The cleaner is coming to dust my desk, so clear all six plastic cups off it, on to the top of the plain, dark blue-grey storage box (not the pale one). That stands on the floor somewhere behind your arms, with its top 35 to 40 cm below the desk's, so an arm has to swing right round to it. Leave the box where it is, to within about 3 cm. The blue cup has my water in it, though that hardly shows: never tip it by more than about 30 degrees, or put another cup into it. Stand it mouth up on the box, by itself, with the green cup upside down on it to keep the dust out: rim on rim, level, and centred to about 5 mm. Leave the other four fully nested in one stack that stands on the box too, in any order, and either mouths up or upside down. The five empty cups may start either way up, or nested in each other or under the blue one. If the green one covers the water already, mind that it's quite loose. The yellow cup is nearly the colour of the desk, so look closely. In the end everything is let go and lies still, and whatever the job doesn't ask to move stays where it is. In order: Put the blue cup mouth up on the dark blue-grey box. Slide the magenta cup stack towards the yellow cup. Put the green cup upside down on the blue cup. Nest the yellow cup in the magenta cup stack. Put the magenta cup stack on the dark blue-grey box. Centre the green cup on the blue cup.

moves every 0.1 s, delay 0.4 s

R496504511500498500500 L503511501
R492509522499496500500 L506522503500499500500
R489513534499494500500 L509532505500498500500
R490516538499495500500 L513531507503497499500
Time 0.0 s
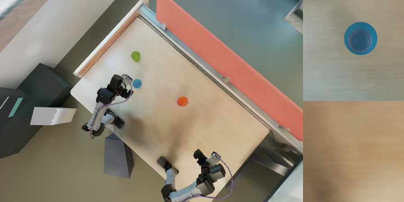C588 R594748165528589535578500437093 L461747283531589533575498434093

R492516539499497500500 L515528510505497498500
R493516539499497499500 L515527512507496498500
R493515540499497499500 L514526514507496498500
R493515540499497498500 L514527514507495498500
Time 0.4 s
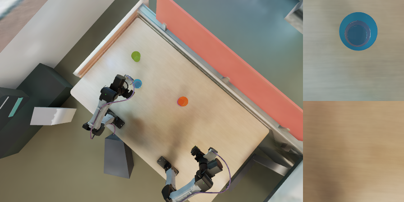C588 R590750173524590537583501444093 L462758282528592527575496434093

R493515540499497498500 L514527515507495497500
R493514540500497498500 L515528515507495498500
R493513541500497498500 L514526515506496498500
R493512542501497498500 L515525516506496498500
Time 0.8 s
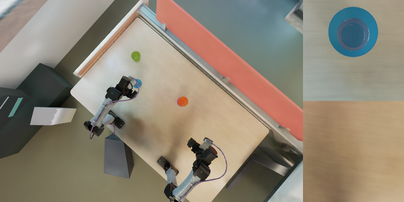C588 R586756186520591537587501451093 L465771283527593526576496435093

R492510543501497498500 L511516514505497498500
R493505544502497497500 L508507512505498499500
R493503545503496497500 L505499510505498499500
R493504545503496497500 L504498508504499500500
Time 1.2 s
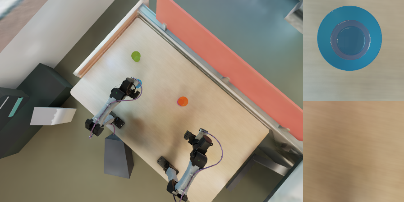C588 R582763198516592535591500458093 L468781284527592528578496438093

R492506545502496498500 L503499505503499500500
R491507545502495498500 L502499504
R491507545502495498500 L502500503
R490508544502495498500 L501501502
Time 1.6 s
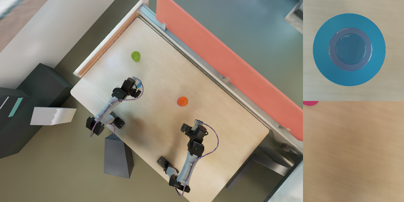C588 R578768211513593535594500465093 L470784286527591530579497439093

R490507544502495498500 L500501501
R490508543501495498500
R493504531501496498500
R494504526500497498500
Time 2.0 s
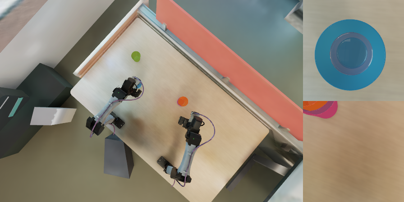C588 R574773224511593535596500472093 L471784287527590532579498439093

R494504521499497499500
R494504522499497499500
R493508515497497499500
R492509509496497499500
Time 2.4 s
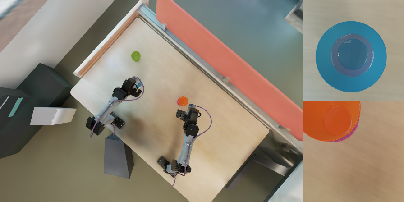C588 R571777236509593537597500477093 L471784288527590533579498439093

R493507506496497499500
R494505506497497499500
R495505506497497499500
R496506505496497499500
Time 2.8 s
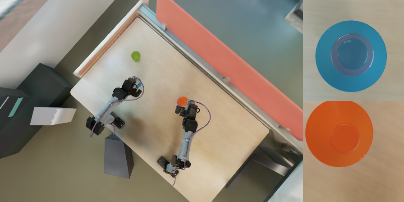C588 R570778244508592539598500480093 L471784287527590533579498439093

R495507505496497500500
R494507504496497500500
R494506501496498500500
R495505499496498500500
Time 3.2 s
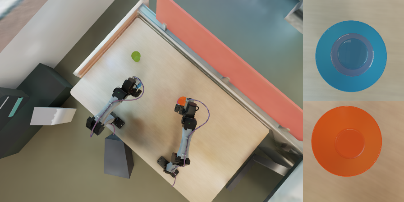C588 R568779247508592539598499481093 L471784287527590533579498439093

R495503497496498500500
R496503497497498500500
R497504497497499500500
R497504497497499500500
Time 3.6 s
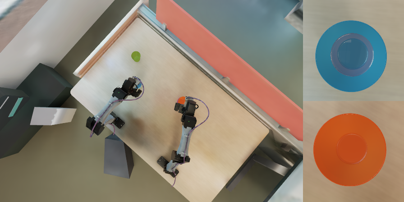C588 R568780249508592539598499483093 L471784287527590533579498439093

R497504497497499500500
R498503498
R499501499
hold
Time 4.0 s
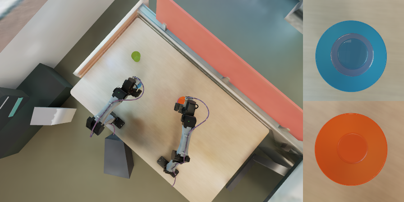C588 R568780249507592538599499483093 L471784287527590533579498439093

hold
hold
hold
hold
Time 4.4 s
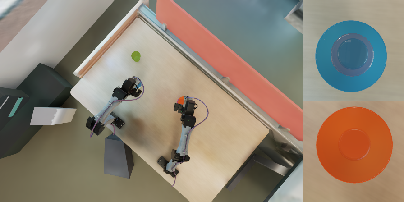C588 R567780249507593536599499484093 L471784287527590533579498439093

R502507510 L503508506
R504515519 L506516512
R504529521 L509525517
R503539515 L513527520
R502530509 L511516517503500498500
R502526511 L511509517504500497500
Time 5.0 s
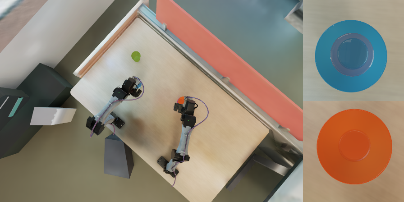C588 R567781250507593537599499484093 L471786288526591532579498439093

R503524513503500499500 L510505515505500497500
R502526512 L509506513504501497500
R502523511 L506507511503500498500
R502521511 L505503509502500498500
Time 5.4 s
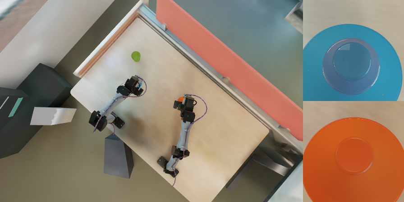C588 R568790253506594534599499484093 L473795291524592529580498439093

R502520509 L504500507502500498500
R502519508 L503498506
R502518507 L503498505
R501518507 L502498505
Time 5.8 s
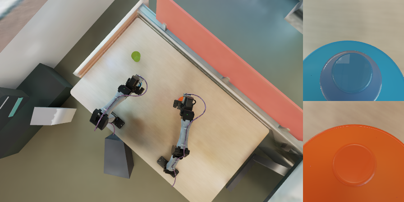C588 R568795255506594534599499484093 L475797293525592531580498439093

R501518506 L502498505
R501517505 L502498504
R501514504 L502499503
R501511504 L502499502
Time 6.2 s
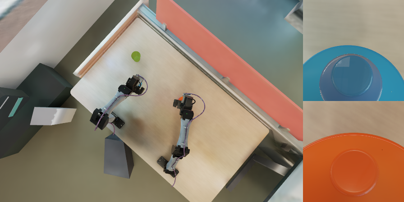C588 R569798256507593535599499484093 L475798293526591531580498439093

R501509503 L501499501
R501509502
R501509502
R500508501
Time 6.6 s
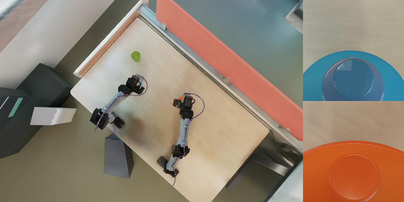C588 R569801257507593535599499484093 L475797294526591532580498440093

R501504502
R501501502
hold
hold
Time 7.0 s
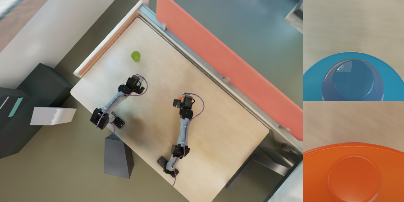C588 R569802257507593535599499484093 L475798294526591532580498440093

hold
hold
R500500500500500500495 L500499501501501500495
R500500500500500500495 L500499501501501500495
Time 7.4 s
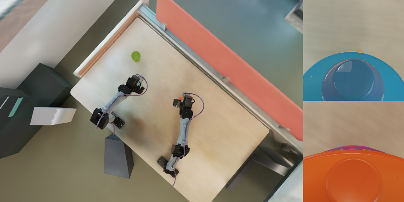C588 R569803258507593536599499484093 L475798294526591532580498440093

R500499500500500500494 L500499501501500500494
R500499500500500500494 L501499500500500500494
R499499500500500500494 L501499500500500500494
R500499500500500500494 L501499500500500500494
R500499500500500500494 L501499500500500500494
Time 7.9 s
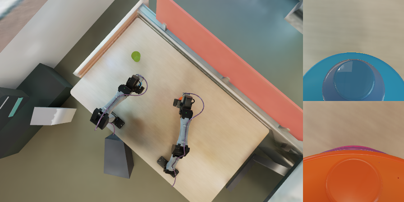C588 R569803258507593536599499484088 L475797295526591533579499439088

R500499500500500500494 L501499500500500500494
R500499500500500500494 L501499500500500500494
R500499500500500500494 L500499500500500500494
R500499500500500500494 L500499500500500500494
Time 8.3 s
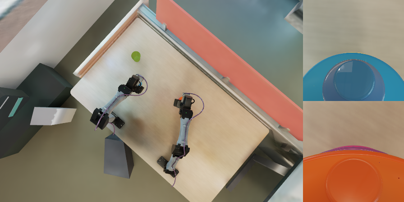C588 R569803258507593536599499484080 L475797295526591533579499439080

R500499500500500500494 L500499500500500500494
R500499500500500500495 L501499500500500500494
R500499500500500500495 L500499500500500500494
R500499500500500500507 L500499500500500500494
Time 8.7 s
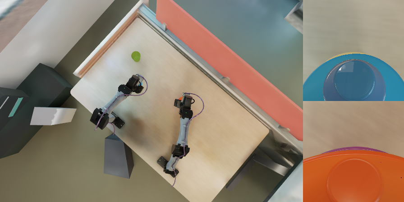C588 R569803258507593536599499484074 L475797295526591533579499439074

L500499500500500500507
hold
L500489500
L500479500
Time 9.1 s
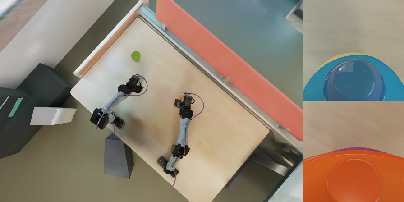C588 R569803258507593536599499484073 L475797295527591533579499439071

L500466500
L499458498
L496466495
L494465492
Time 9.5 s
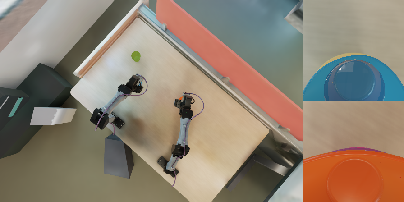C588 R569803258507593536599499484073 L476796295527591533579499439070

L493463490
L493466490
L502473480499504500500
L509485465498509501500
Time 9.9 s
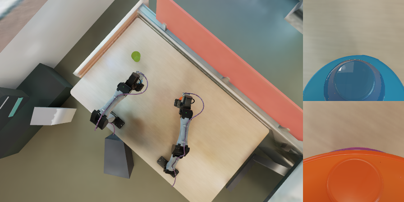C588 R569803258507593536599499484073 L477785297528590534579499439070

L510489463497510502500
L514491460499512501500
L513494460500512500500
L515495457500514500500
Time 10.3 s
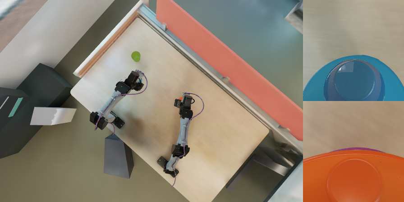C588 R569803258507593536599499484073 L478776296528590534579499438070

L513500452500515500500
L510505451499515502500
L507508450498515502500
R500495500 L506507452499515502500
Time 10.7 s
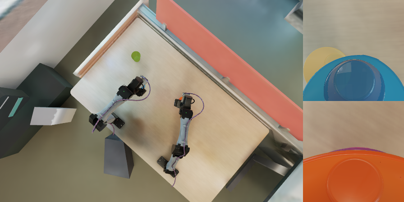C588 R569803258507593536599499484073 L484774285532590529570499428070

R500489500 L503507452499515501500
R495481498 L500506451499515501500
R491476497500498500500 L499506451499515501500
R478481491499495500500 L496506451499516501500
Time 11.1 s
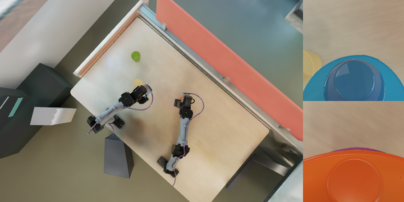C588 R569803258507593536599499484073 L490774271537590524556499417070

R469484487500493500500 L494507450499516502500
R463486483500492500500 L492508453499516502500
R465481484502493500500 L489509453499516502500
R470471492507493500500 L487510453500517502500
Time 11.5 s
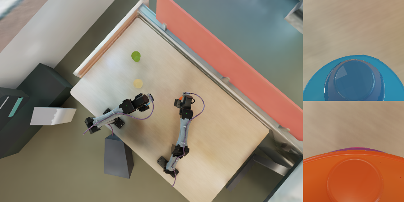C588 R568798258507593536599498485073 L493775257541590517541499409070

R475468495509494500500 L486510454500517502500
R476472495509495500500 L485509455500517502500
R475476495509494500500 L484510457500517503500
R473478495508494500500 L483511456500518503500
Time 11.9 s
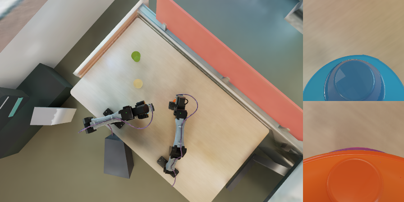C588 R556802252503596528600499494073 L493775242543590509524499403070

R473478496508494500500 L482512456500518503500
R473477496509494501500 L481513457500519503500
R474477495509494501500 L480513458500519502500
R474477494509494501500 L480513459500519502500
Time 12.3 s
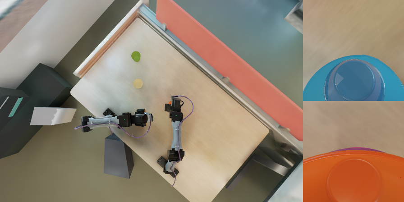C588 R548800249501596529600499500073 L491776227544590500503499400070

R473477495509494501500 L480512459500519501500
R473479495508494501500 L480511460500519501500
R474482495508495501500 L479511461500519500500
R478487496508496501500 L478511462500519499500
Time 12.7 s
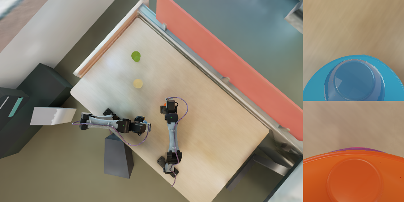C588 R539800246499596529600499507073 L487779213542590491482499402070

R481491496508497501500 L477511463499519499500
R487495498508498502500 L476509463499519498500
R491497501508499502500 L476509464498519498500
R495499502508500502500 L474509465498519497500
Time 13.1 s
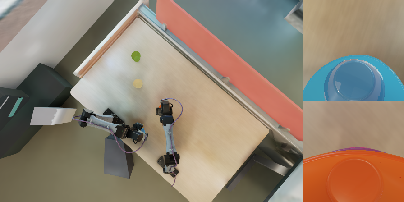C588 R530800244497595530599498514073 L480782199537591483460499408070

R496503502506500502500 L473509467498519498500
R497502501505500502500 L471509469498519498500
R497502500503500501500 L469508470497519498500
R498502497 L467509473497519498500
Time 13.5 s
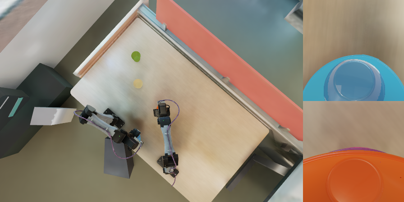C588 R526803243496595532598498517073 L472784188531592475440499420070

R498502496 L465509474497519498500
R498502496 L465510475497519498500
R499502496 L464511476497519498500
R499502496 L465514477497518499500
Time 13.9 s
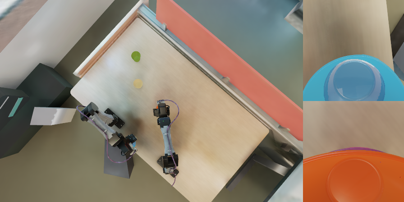C588 R526803244496594535598498518073 L462787178525592469424499435070

R498502496 L465516477497517499500
R499502497 L468516478497515499500
R499502497 L469520476497514499500
R499502497 L471524475498513500500
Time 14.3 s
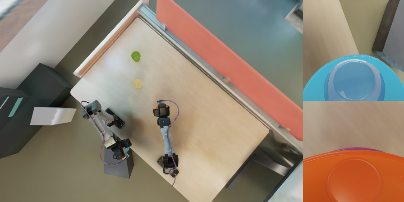C588 R526803244496593537598498518073 L449790171517592464411499455070

R499502497 L473527474498512500500
R499501497 L477529472497511500500
R499502497 L479530469496509500500
R499502497 L481530468496509500500
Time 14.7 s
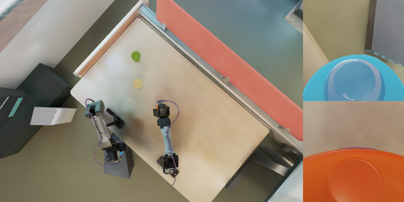C588 R526803244496593537598498518073 L438794164509591461403498475070

R499501497 L484531466496507500500
R499501497 L487531465495506500500
R499501497 L489532465495505500500
R499501497 L491531464495504500500
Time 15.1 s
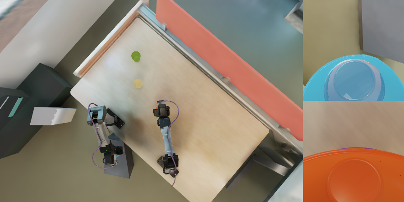C588 R526803244496593537598498517073 L430803157503592462401498488070

R500501498 L492530462494503500500
L494527459494503500500
L494523454492502500500
L494521452491502500500
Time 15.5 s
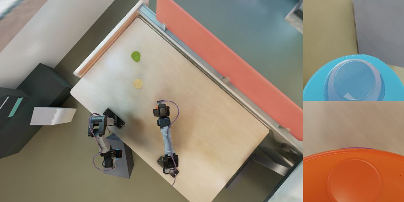C588 R526803244496593537599498517073 L427814148501593463400498494070

L493522454492502500500
L493525457493502500500
L492526458494502500500
L492526460494502500500
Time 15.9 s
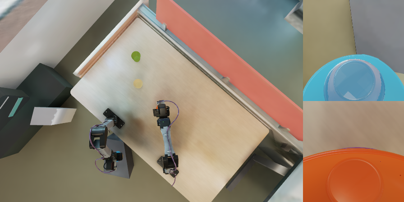C588 R525803244496593537598498517073 L425825139500593464400498496070

L491527460495502500500
L491527461495502500500
L491528462496502500500
L490529464496502500500
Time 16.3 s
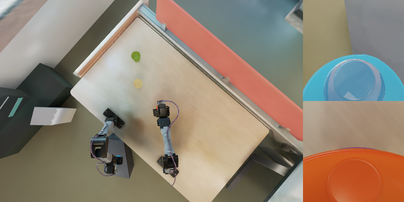C588 R525803244496593537598498517073 L424835128499593462400498498070

L489530465497502500500
L489531466497502500500
L489532467498502500500
L489532468
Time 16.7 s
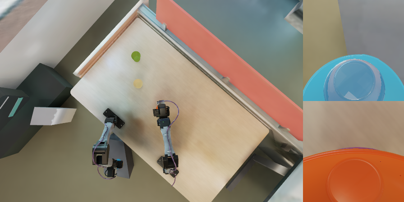C588 R525803244496593537598498517073 L422845117498592461400498500070

L489532469498502501500
L488534471
L487536473
L487537476501502500500
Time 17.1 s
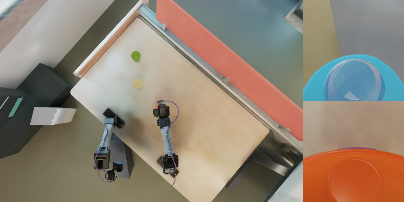C588 R525803244496593537598498517073 L420854105498591460400498502070

L486538479503502500500
L487539483504502500500
L488539487505502500500
L490533497506501500500
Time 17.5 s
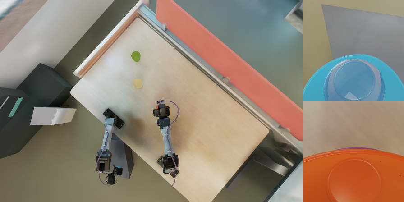C588 R525803244496593537598498517073 L417863093497590456400498504070

L492532503506501500500
L493529506506501500500
L493528505505501500500
L494526506505501500500
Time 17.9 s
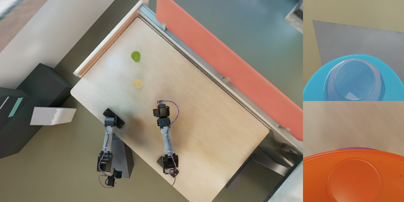C588 R525803244496593537598498517073 L414872083496589454400499506070

L494523508505501500500
L494521509504500500500
L494520510504500500500
L494521510504500500500
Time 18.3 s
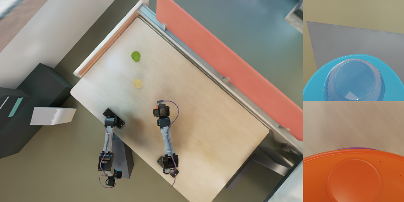C588 R525803244496593537598498517073 L414878080496589455400498507070

L495521510504501500500
L496521510504500500500
L496518511504500500500
L496515511504500500500
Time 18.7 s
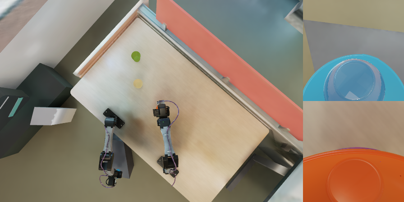C588 R525803244496593537598498517073 L413881080496590456400498507070

L496512510503500500500
L496512510503500500500
L496511509503500500500
L496511509503500500500
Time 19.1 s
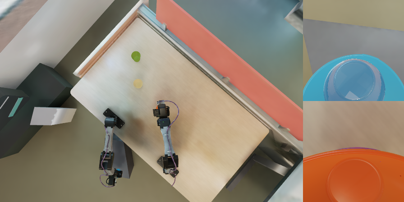C588 R525803244496593537598498517073 L413884080496590456400498507070

L496511509503500500500
L497509508
L499505505
L501502503
L502500501
hold
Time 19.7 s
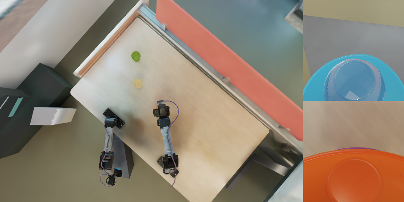C588 R525803244496593537598498517073 L412886081495590457400498508070

hold
hold
hold
hold
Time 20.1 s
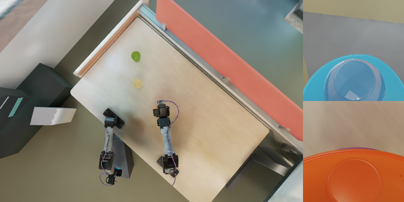C588 R525803244496593537598498517073 L412887082495591458400498507070

hold
L501502502
L501504504
L501506505
L502507506
L501507505
L501507504
L501506502
L501505499496500500500
L501505498496500500500
L501505498496500500500
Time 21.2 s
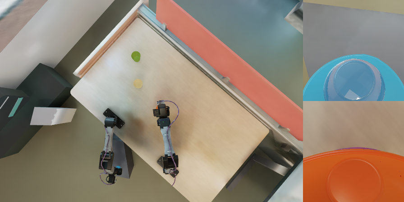C588 R525803244496593537598498517073 L412889085495592461400498507070

L501507499496500500500
L501509501496500500500
L501510502497500500500
L501509502497500500500
